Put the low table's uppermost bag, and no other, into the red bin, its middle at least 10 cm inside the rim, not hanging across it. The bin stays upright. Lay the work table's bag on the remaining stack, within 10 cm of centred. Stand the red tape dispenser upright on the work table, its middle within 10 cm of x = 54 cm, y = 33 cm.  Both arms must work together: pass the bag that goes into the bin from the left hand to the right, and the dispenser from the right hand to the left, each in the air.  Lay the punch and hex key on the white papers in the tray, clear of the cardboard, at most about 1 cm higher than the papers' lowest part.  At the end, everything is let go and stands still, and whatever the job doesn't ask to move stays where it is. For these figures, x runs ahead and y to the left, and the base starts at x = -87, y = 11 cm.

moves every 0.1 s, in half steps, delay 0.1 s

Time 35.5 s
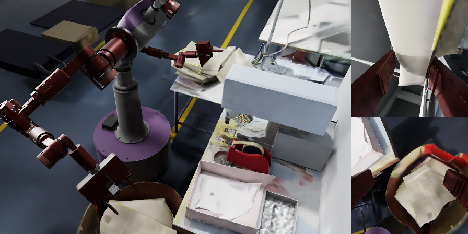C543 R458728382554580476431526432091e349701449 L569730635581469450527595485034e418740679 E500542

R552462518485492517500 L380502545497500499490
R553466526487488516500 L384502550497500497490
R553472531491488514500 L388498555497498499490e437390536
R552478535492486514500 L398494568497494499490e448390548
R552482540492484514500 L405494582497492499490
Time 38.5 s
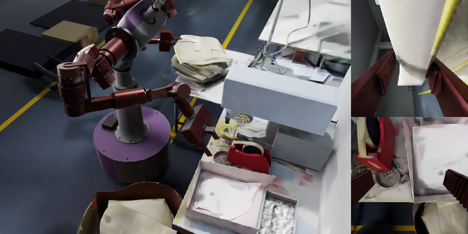C543 R541728446556579476462499407091e422643419 L509775754598513517487599498033e394689712 E500542

R544512536498496494500 L481564507497500519490
R530508527 L487546505499500513490
R517506517 L493526503498500507490
R509502507 L496512501e503496514
L498504501e502494512
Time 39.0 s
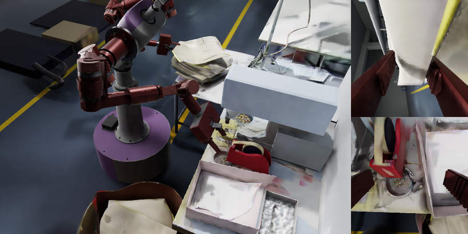C543 R549731453559577476464499407091e434641422 L506786755596524517476597495033e395690715 E500542

hold
hold
hold
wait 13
R501506504499500498500 L500500500500500500540
R501510508 L502500499500500500540
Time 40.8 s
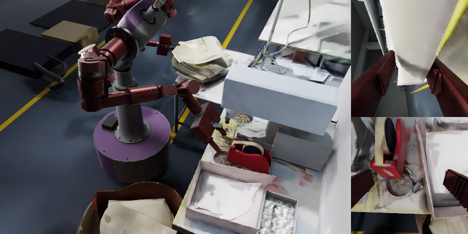C543 R550731453560577476464499407091e435641422 L506787755595525517475597495039e395690716 E500542

R502520516499500498500 L500500500500500500540
R506528521500502496500 L500498500500500500520
R506532526499502496500 L490498497499500503509
R506534526499500496500 L477500496500500504500e498476507
R508534525499500496500 L452502493499500509500e495458504
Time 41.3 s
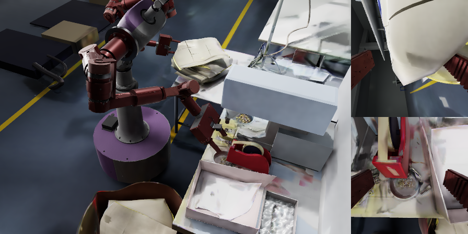C543 R551737458562574475462500407091e441643423 L503788755595528517473596495091e395688716 E500542

R509532522499500496500e539504513 L433502488497500514500
R511528522499500496500 L425488484497504514500
R514526518 L427474477495510510500
R517526515499500496500 L456434466494522500500
R518524512 L486398454492534490500
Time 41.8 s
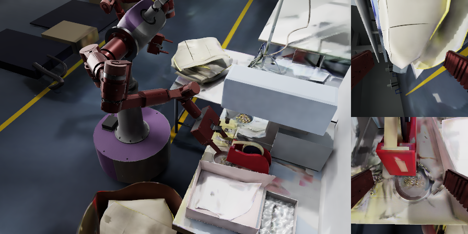C543 R554745463564572474462500407091e450645425 L487784750593536510464593494091e395672718 E500542

R519520510497500499500 L492398458494534490500
R518516508499502498500 L495408461494530490500
R511512506 L498436473495520493500
R506508504 L498462484497514497500
R503502503 L499482492499506498500
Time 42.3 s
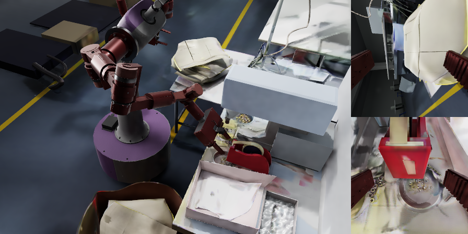C543 R558750465565571473461500408091e456649427 L486761741595528484471596497091e400655726 E500542

Le494500491
hold
hold
hold
hold
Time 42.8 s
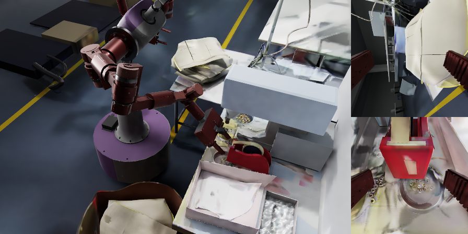C543 R558750466565571473461500408091e457649427 L486759740595527482472596497091e400654726 E500542

R515500494
R527502487
R552504480
R575504471
R578504469497500499500
R573506472
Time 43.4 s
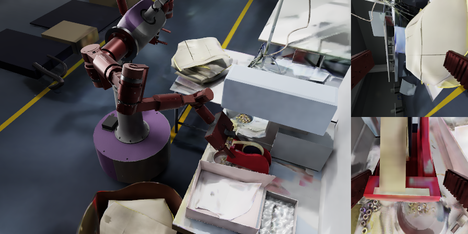C543 R571751459565570472461500408091e461651429 L486759740595527482472596497091e400654726 E500542

R558506477
R546504480
R530504488
R517502493
R507500497
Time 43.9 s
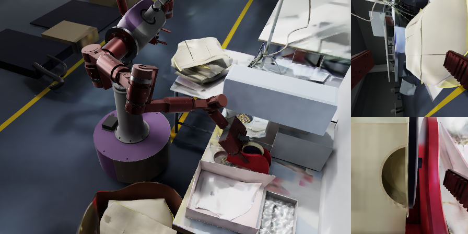C543 R584752454566570471461499408091e467653432 L486759740595527482472596497091e400654726 E500542

hold
hold
hold
R502498499500500500460 L508492493492508501500
R500500500500500500460 L517486483486514501500
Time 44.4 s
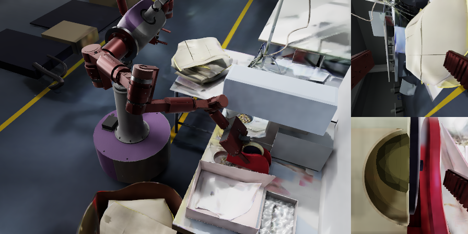C543 R584752454565570471461499408069e468654432 L486759739594527479471596495091e403653730 E500542

R500500500500500500460 L536472465475526501500
R500498500500500500460 L551460448465538503500
R500498500500500500460 L566466431465538503500
R502500499500500500460 L578472418465534505500
R500494500504496499490 L584480412470528505500
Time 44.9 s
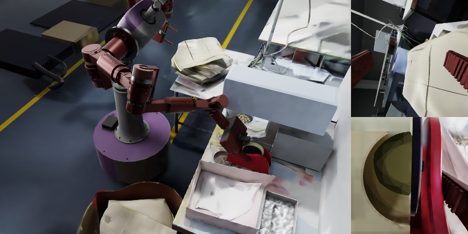C543 R584752454565570471461499408066e467653432 L499751727584520450466591478091e414651745 E500542

R497488499506494498490 L583490410476522505500e539534545
R490476495510488498490 L583494410478518504500e530546538
R484464493514484497490 L585494411480516504500
R466446485507494497490 L585496409482516503500
R450436487499502498490 L585498409482514505500
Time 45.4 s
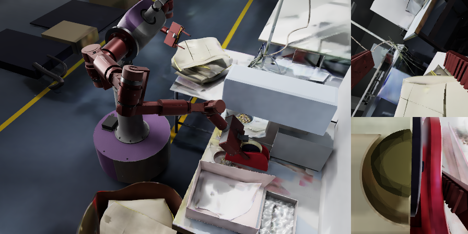C543 R580746454568572483470507405066e456650427 L523749700571509430455582465091e427663760 E500542

R435432493496496500490 L585500409482512505500e534582528
R425434495496490501490 L582500408482510505500e534596521
R404442501496474506490 L584498407484510504500
R387452507493456509490 L584496407484512504500
R390468515495452510490 L583494404483514506500
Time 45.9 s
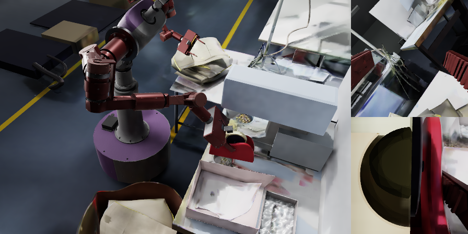C543 R559733454567574492486501401066e435642422 L544750678564502423447574458091e439684766 E500542

R402478525499450509490 L580492403484514508500
R416488533499450509490 L575490400482516509500e581602499
R427494533499454509490 L572488397482518509500e588602489
R435498538499454509490 L568482394485518510500
R441500540499454509490 L561480392484520515500
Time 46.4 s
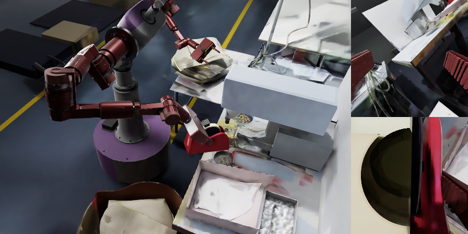C543 R534730461556580519535498406066e409647418 L564748650551495414433559456091e463709767 E500542

R448504548501454508490 L553476389483524517500
R457506555500454506490 L548472387484526519500
R468508566503452501490 L536464383483528524500
R479510577504452500490 L528462384484530526500e626536455
R493514593506452500490 L515460380488532524500
